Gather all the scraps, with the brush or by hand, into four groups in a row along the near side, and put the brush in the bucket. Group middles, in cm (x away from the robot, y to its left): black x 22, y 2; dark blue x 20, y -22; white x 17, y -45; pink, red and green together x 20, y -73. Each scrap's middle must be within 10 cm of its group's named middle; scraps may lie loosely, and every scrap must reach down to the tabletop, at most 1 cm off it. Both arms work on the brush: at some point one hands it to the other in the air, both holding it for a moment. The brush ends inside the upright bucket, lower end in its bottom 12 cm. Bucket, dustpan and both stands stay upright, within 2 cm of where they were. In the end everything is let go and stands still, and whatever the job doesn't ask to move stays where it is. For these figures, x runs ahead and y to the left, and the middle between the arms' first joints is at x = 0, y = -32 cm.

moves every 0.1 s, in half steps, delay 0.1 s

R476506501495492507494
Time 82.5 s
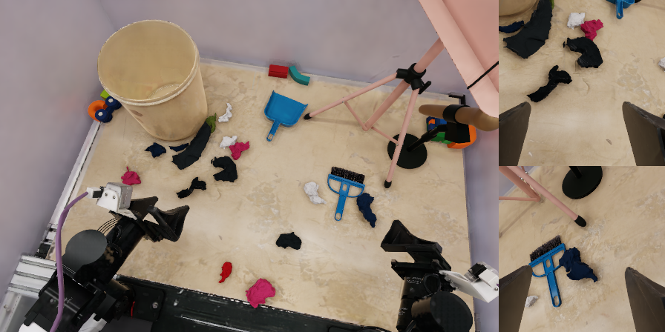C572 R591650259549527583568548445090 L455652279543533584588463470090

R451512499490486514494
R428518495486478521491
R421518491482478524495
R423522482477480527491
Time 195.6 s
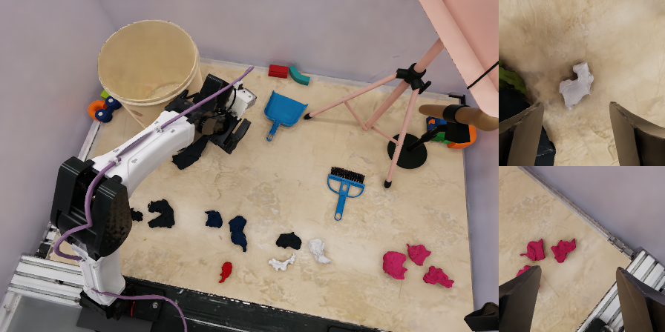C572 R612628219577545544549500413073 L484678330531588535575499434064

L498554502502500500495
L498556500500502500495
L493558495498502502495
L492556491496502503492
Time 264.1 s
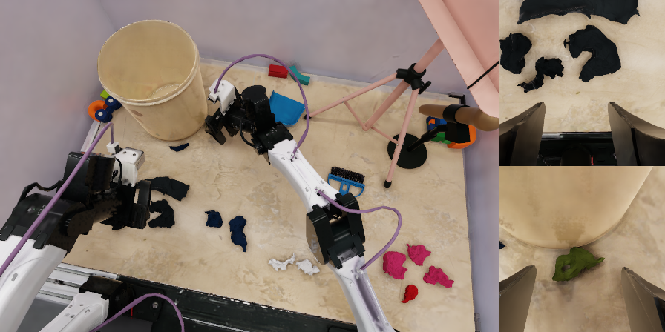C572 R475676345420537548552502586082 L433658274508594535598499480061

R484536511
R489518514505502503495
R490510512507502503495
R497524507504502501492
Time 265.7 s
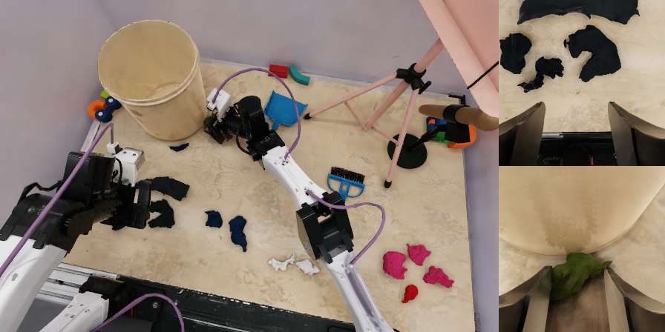C572 R470683347417530547550500587049 L433658274508594535598499480061

R517538495490504490492
R518538497490506490492
R518538497490506490492
R518538499490506490492
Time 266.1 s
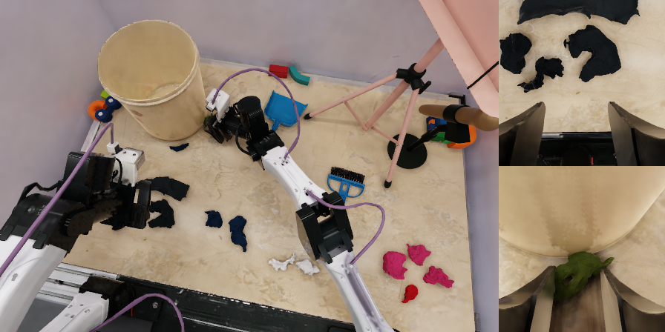C572 R470683346417530547549500587043 L433658274508594535598499480061

R520538498490506490495
R520536498490506492495
R525508493490506492506
R533482490490506490500
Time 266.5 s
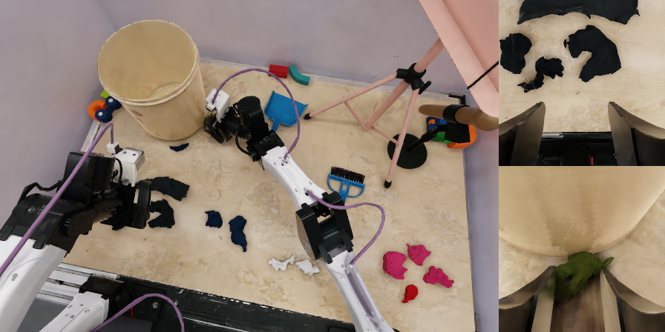C572 R469683346417530547549500587042 L433658274508594535598499480061

R536452485490506490500
R534422485492504491500
R532396488495504495500
R524394495
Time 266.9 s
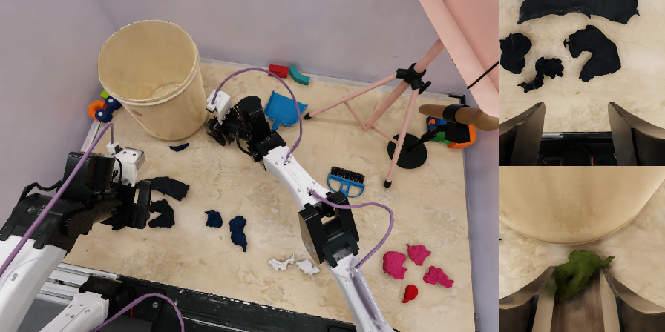C572 R472683343420537546551502586041 L433658274508594535598499480061

R535372500506506501500
R541350502513508502500
R534350508517508505500
R522352518522504508500
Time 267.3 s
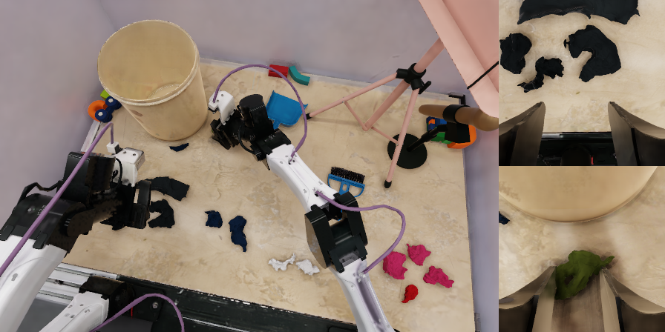C572 R477681339423546545553507584041 L433658274508594535598499480061

R524346520524506510500
R546362505521508504500
R571362497518512501500
R558360505523510504500
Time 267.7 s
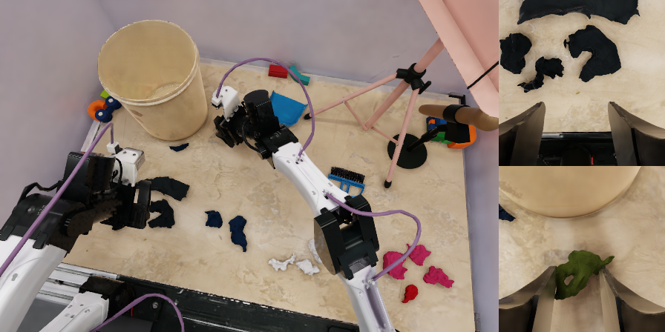C572 R482676337426548547556506583041 L433658274508594535598499480061

R535358522528506509500
R532366520528506509500
R550390507523508506500
R575396496521512502500
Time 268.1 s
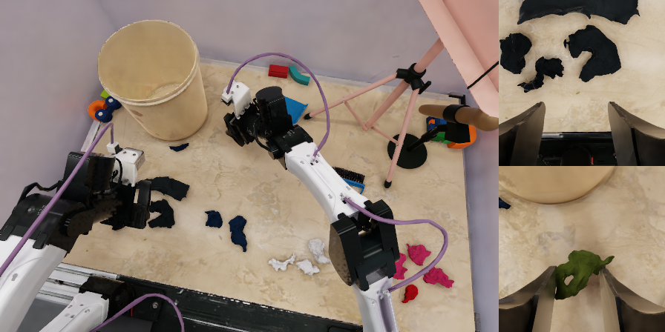C572 R489670336429550550560504580041 L433658274508594535598499480061

R586382502525514503500
R563370521530510507500
R559370521532510506500
R560382515532510506500
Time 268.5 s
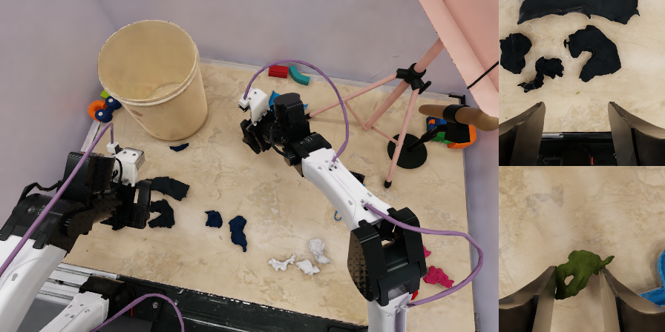C572 R501670332435555553565504576041 L433658274508594535598499480061

R578400501525512503500
R561398509527510505500
R567390518529512505500 L506504509499510506495
R568392515529512503500 L509506517500518510495
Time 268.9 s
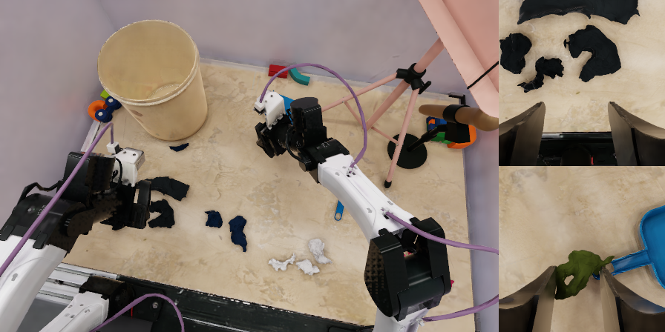C572 R512669328440558555569503572041 L433658274508594535598499480061

R578398505527512501500 L515510524499526515492
R565400510527510503500 L513506526501526514492
R569400511525512503500 L514500532505528513492
R573406507525512503500 L513494538509530513492
